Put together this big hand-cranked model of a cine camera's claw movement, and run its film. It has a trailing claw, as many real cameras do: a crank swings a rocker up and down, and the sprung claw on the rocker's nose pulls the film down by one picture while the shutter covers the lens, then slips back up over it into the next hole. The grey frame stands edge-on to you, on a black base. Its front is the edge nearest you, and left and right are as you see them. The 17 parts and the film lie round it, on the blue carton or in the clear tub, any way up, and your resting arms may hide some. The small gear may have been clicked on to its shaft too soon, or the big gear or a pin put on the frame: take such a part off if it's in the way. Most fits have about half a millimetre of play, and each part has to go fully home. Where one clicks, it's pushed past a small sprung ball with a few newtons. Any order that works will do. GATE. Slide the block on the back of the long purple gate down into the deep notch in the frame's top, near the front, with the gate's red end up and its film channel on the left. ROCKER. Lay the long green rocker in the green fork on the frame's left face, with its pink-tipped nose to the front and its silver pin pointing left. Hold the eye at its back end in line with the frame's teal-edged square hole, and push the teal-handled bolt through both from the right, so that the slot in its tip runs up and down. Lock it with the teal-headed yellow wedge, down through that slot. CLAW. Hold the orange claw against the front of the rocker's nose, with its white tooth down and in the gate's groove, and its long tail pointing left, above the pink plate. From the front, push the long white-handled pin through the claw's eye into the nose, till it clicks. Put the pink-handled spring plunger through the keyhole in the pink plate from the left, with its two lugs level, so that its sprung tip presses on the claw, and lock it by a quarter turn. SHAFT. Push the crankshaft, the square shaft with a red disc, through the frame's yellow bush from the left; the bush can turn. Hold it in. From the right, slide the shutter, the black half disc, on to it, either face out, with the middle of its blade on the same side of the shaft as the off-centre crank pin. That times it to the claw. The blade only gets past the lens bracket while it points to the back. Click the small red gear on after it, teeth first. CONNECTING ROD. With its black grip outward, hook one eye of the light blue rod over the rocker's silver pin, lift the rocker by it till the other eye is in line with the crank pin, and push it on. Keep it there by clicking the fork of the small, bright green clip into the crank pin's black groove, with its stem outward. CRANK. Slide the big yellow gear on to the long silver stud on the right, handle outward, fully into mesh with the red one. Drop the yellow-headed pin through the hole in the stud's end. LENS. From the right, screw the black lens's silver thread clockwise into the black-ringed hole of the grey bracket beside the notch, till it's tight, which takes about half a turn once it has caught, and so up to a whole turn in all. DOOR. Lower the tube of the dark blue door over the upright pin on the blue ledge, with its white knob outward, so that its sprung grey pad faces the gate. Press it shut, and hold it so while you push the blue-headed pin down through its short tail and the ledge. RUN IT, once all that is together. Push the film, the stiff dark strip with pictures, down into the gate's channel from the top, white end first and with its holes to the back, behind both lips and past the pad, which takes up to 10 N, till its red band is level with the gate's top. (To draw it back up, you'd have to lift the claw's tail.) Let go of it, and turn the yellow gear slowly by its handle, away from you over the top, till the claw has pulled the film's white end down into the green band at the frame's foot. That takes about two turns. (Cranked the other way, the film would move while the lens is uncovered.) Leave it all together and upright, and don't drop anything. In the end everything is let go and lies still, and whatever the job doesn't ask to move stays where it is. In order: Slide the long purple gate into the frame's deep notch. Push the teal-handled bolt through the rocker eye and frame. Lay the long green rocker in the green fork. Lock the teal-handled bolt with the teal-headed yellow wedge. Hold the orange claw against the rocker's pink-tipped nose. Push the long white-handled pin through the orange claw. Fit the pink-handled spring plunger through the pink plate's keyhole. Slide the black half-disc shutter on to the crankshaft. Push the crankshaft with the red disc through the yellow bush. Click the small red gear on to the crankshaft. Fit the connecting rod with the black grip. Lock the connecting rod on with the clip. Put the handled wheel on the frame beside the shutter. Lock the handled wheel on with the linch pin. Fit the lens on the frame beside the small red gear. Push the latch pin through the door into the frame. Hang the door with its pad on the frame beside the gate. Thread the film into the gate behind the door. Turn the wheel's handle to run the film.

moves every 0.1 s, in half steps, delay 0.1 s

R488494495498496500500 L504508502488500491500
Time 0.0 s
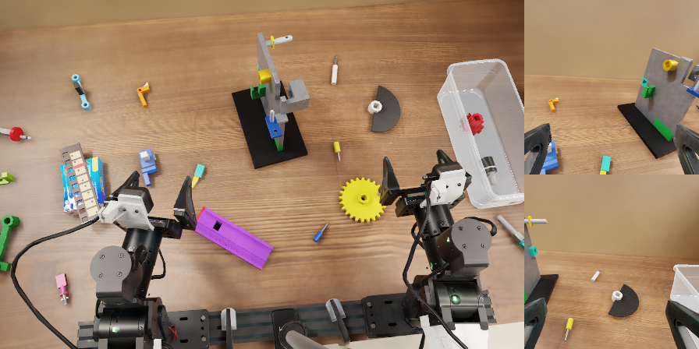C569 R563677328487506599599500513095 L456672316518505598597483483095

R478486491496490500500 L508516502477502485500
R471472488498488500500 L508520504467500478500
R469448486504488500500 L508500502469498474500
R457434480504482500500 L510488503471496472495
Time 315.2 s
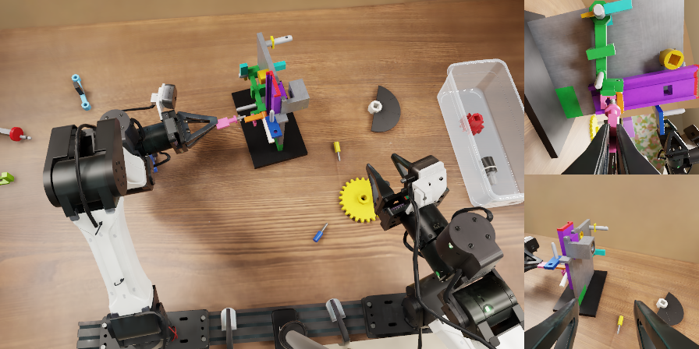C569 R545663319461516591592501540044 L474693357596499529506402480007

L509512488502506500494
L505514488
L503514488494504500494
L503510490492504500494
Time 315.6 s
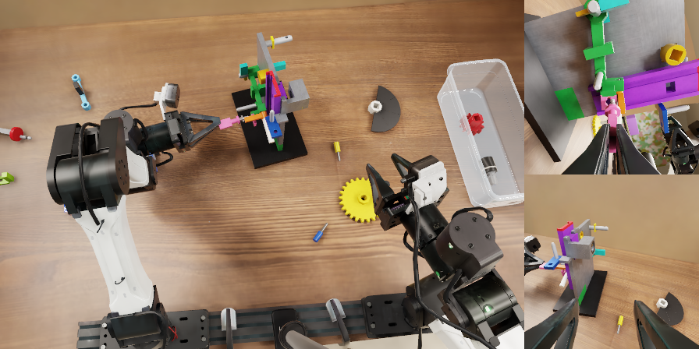C569 R545663319461516591592501540044 L475694356596499529506403478007

L503506490
L503500490
L503500490
L502500492
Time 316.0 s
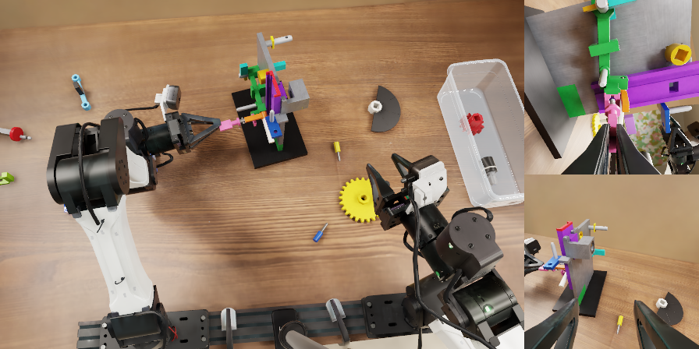C569 R545663319461516591592501539044 L475695356596500528506402479007

L502500494
L502500496
L502500496
hold
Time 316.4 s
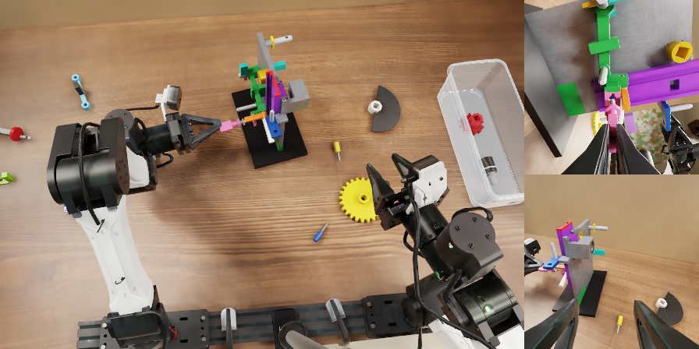C569 R545663319461516591592501539044 L475695356596500527506402479007

hold
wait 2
L500496500
L498496500
hold
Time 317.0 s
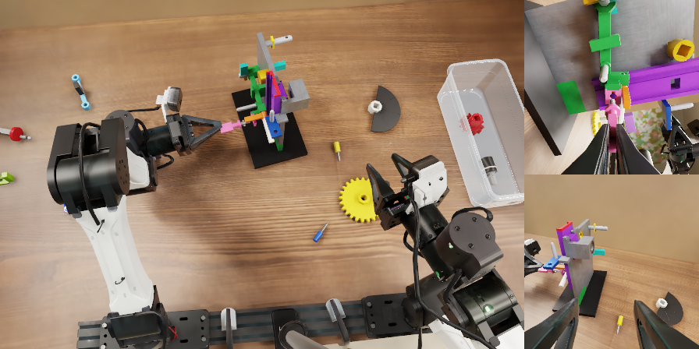C569 R545663319461516591592501539044 L475695355596500527506402479007

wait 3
L502500502
L502500502496500500494
L504500502
L506498502
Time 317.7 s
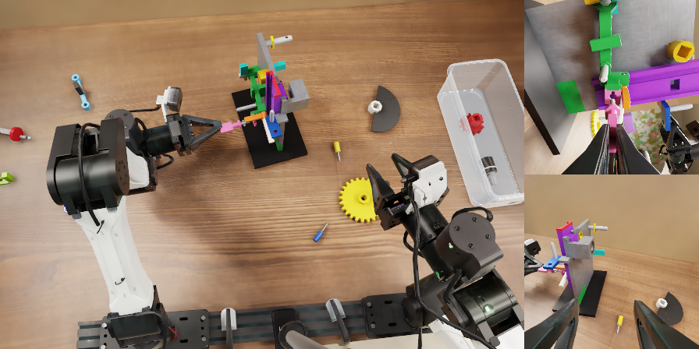C569 R545663319461516591592501539044 L475695355596500527505402482007

L506498502
L506498504
L504498504
L502498504
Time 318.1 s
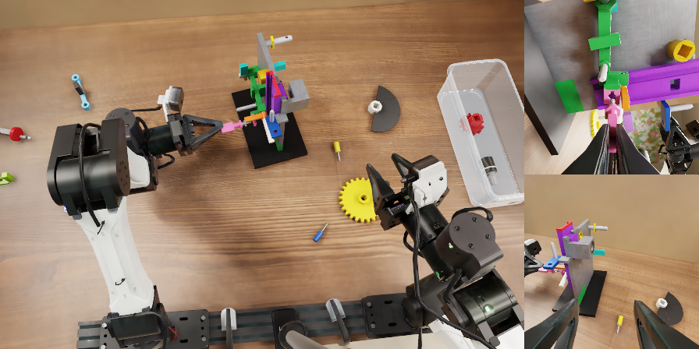C569 R545663319461516591592501539044 L476695355597500526505402482007

L502498504
L502500504
L500500504
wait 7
L500500502
L498500504502498500494
L498500504
hold
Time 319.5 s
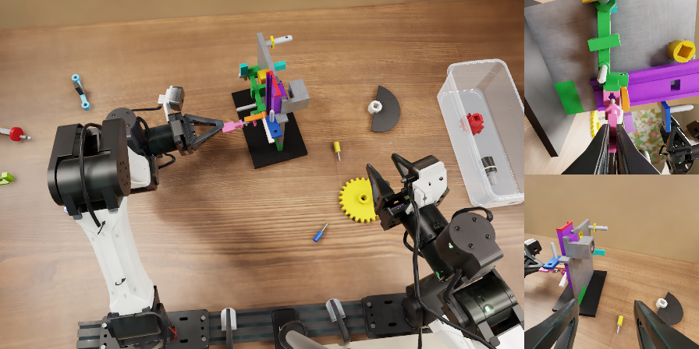C569 R545663319461516591592501539044 L476695355596500527506402481007

hold
hold
hold
hold
